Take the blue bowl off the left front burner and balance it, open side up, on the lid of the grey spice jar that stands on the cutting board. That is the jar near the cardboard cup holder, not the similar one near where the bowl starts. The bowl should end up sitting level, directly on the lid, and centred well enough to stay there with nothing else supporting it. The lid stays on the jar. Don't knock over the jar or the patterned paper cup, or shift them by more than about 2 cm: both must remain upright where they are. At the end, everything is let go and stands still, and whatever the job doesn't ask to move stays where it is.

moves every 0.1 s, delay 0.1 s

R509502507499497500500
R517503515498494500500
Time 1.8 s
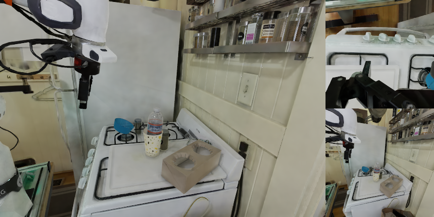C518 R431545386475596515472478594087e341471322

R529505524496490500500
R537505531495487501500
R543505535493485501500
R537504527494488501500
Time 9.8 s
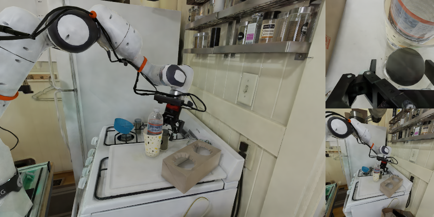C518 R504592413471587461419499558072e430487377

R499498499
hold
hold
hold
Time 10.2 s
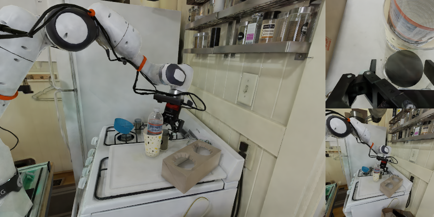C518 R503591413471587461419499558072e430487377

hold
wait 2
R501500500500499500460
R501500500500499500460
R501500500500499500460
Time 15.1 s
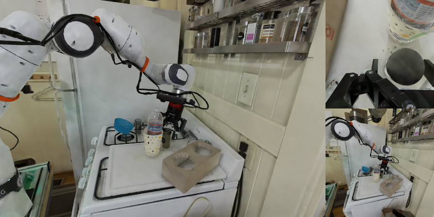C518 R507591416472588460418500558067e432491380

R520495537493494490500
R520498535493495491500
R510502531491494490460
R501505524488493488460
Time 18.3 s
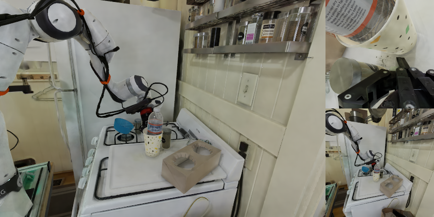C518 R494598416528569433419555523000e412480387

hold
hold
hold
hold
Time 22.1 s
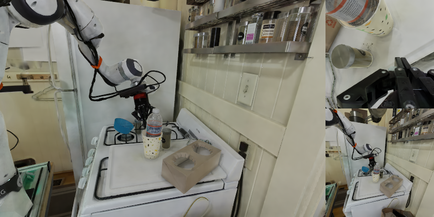C518 R482584428523582448411539524008e404471377

R466479525509493517507
R465479526509492517508
R466480524509493517509
R465481526509493516510
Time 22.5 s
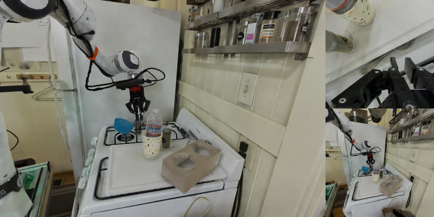C518 R473578437514590458406525521018e400468374

R464482528509492517509
R464483529509492516507
R463486532509492516509
R463489534509492516509
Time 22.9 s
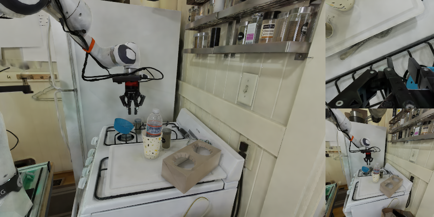C518 R463574445505595469402511517028e398466371

R462491536509492516509
R473494528507494512500
R473498529506494511509
R472501532507494511509
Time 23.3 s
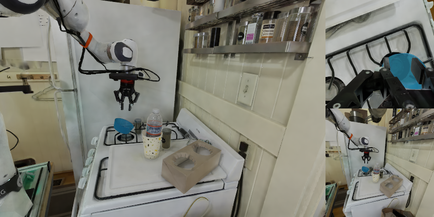C518 R453572453496597476401499513038e396466371

R469503536508494512507
R476503533507495510500
R480506531506495509500
R484509530505496508500
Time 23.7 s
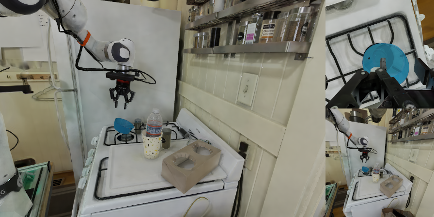C518 R444572459490598481401491509046e396466371

R486510530505496507500
R487510529504496507500
R489509527504496506500
R491507525503497506500
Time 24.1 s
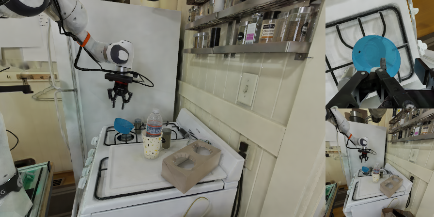C518 R440574463486598484401487507046e396467373

R492506523503497505500
R492505523503497505500
R492505523504497505500
R491505523504497505500
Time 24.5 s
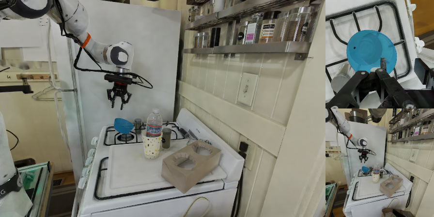C518 R438575465485598485401486506046e397467374

R494505520503497505500
R496504517502497504500
R497503516502497504500
R498502516502497504500
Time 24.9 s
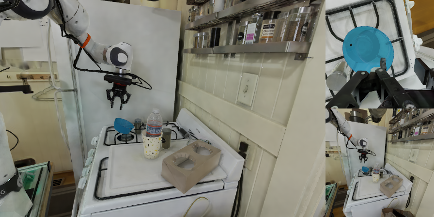C518 R436576467484598486401485506046e397468375

R498502516502497504500
R498502515502497504500
R498502513502498503500
R499502508
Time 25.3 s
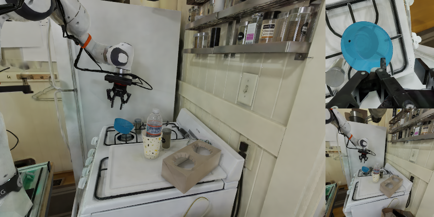C518 R436576469483598487402483504046e398468376

R500501504
hold
R500498499
R500498497
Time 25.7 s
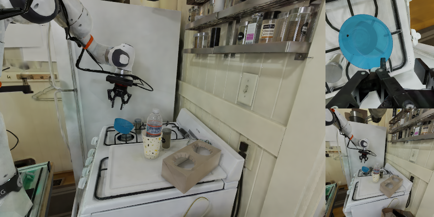C518 R436577472482598488402482503046e399469377

R500498497
R500498496
R499498496
R499499497
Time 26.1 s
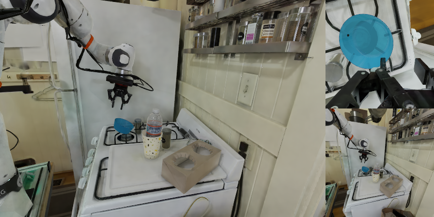C518 R436577472481598488402482503046e399469377

R498499497
R498499497
R499499497
R499499497
R499499497
R499499497
R500499498
R500500498
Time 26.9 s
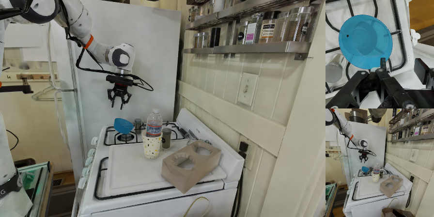C518 R436577471481597488402481503046e399469377

hold
hold
hold
hold
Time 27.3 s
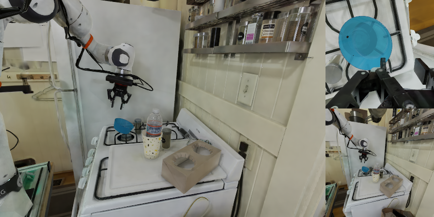C518 R436577471481597487402481503046e399469377

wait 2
R500510497
R499520493499500499500
R498531491
R498536492
R499536494
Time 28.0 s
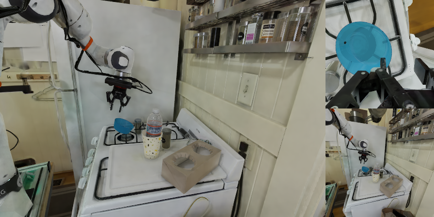C518 R434581468480597486402481503046e399469377

R501527498
R502524501
R503521504
R503521505
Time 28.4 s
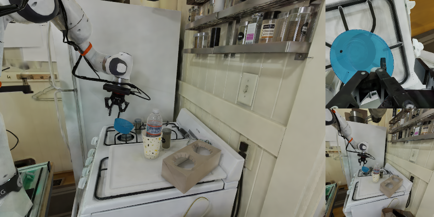C518 R433588465481597485402481504046e399469377

R503520505
R503519506
R503518506
R503517507
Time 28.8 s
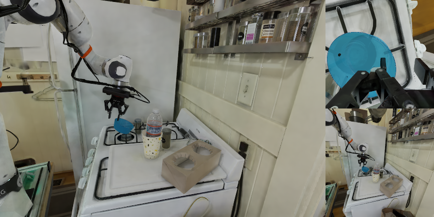C518 R432592464481597486402481504046e400470377

R503517507
R503515507
R503513507
R503510508
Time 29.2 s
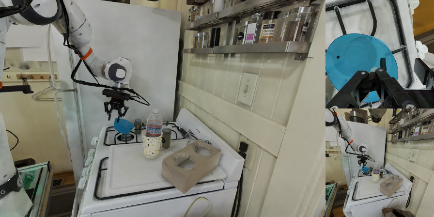C518 R432594464480597486402481505046e400470378

R504508508
R504508508
R504508508
R503507507
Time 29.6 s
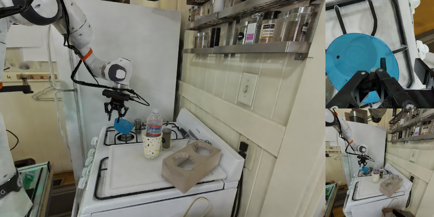C518 R432595464481597486402481504046e400470378

R502505506
R501503504
R501500504
R501498503
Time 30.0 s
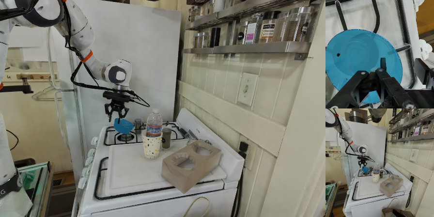C518 R433597465482597487402482503046e401471379

R502498502
R501498501
hold
hold
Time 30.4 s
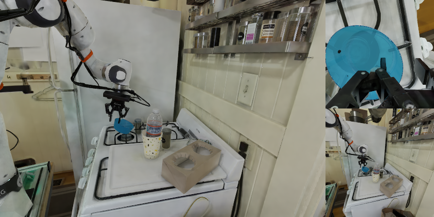C518 R433597466482598487402483503046e401471380

R500500498
R500500498
R500500498
R500499498
R500499498
R500499498
R500499498
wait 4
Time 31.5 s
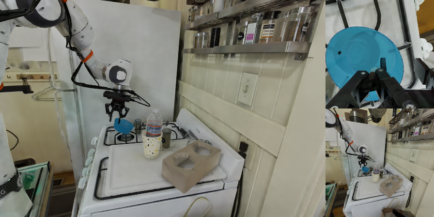C518 R433597466482597487402482503046e401471380

R499499500499500500460
R499500500499500500460
R500500500500500500460
R500500501500500499467
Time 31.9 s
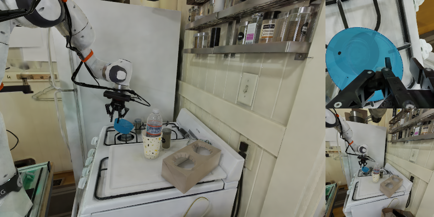C518 R433597465482597486402482503029e401471380

R500501501500500499476
R499501501500500500486
R499501501500501500495
hold
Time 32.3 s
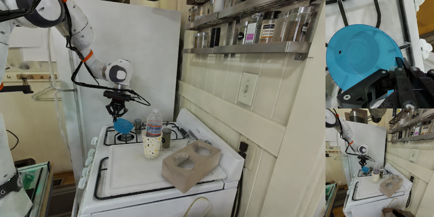C518 R433596466482597486402483502003e401471380

hold
hold
hold
hold
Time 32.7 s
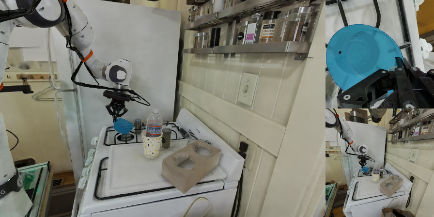C518 R433596466482597486402483503003e401471380

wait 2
R501489499500502499497
R503478498500504498497
R507455497500508496497
R511433495499511494497
R521420490499516491497
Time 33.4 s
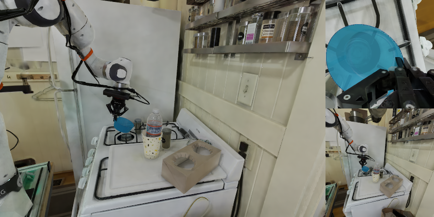C518 R434593466483598486402484509003e400470378

R529416485499519489497
R535432480498520489497
R538450477498519489497
R535467479498516491497
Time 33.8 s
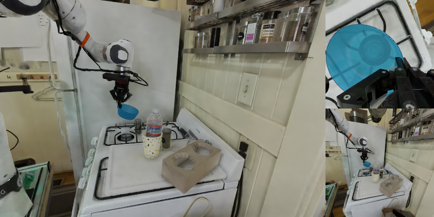C518 R443572463490599488404494527003e396466371

R537480479498516492497
R540485479498516492497
R539487479498516492497
R542487479498515492497
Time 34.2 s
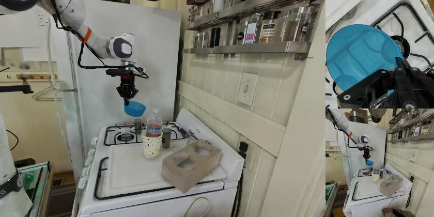C518 R454567458496599487410502544003e395465368

R543487480499515492497
R543488481499515492497
R545490481499515492497
R546492482499515491497
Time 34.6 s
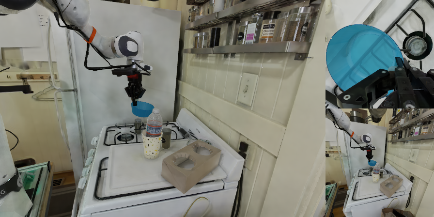C518 R467565451501599485419510558003e397465367

R548494483499515491497
R537496489500511493497
R538498490500510494497
R541498490500511493497
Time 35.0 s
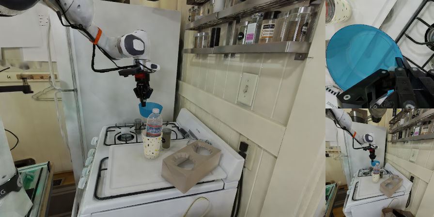C518 R478563445505598482429516569003e399466367

R545498489500512493497
R539499492501509494497
R536499494501508494497
R532499495501506494497
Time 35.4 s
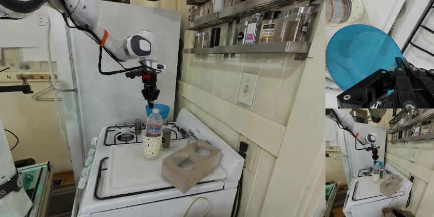C518 R488564440508598480439521576003e402467369

R529499496501505495497
R526499497501504495497
R523498498501504496497
R521498499501503496497
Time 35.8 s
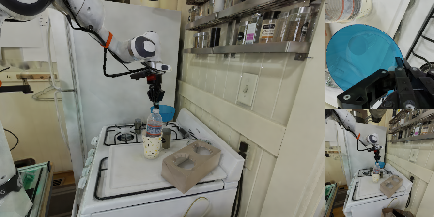C518 R495564438510597479445523580003e405468370

R519498500501502497497
R517498500501502497497
R517498499501502497497
R517497499501502497497
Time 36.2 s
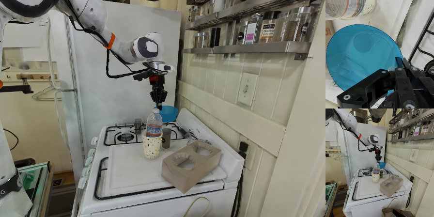C518 R498565436511597478448524582003e406469370

R514497500501501497497
R512497501
R509497502
R508497502
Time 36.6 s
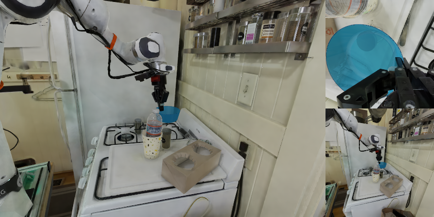C518 R500565436511597478450525583003e407469371

R507497502
R507497502
R506497502
R504498502
